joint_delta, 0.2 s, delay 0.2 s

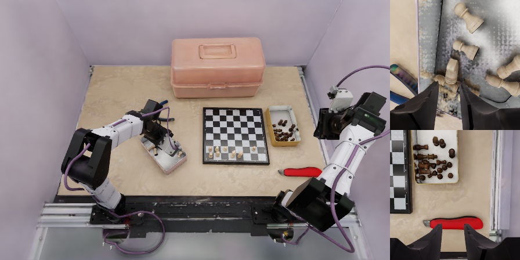R joints -38 70 74 -65 -21 -33, 235 -431 225, 57 0 -82, 0 -100 0, 28. L joints -23 95 56 -34 12 105, 323 164 41, 16 -31 -94, -74 59 -32, 27. Camera -162 13 956, 49 0 -87, -1 -100 0

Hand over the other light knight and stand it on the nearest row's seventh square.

R500500500500500500501 L506526485541502508499
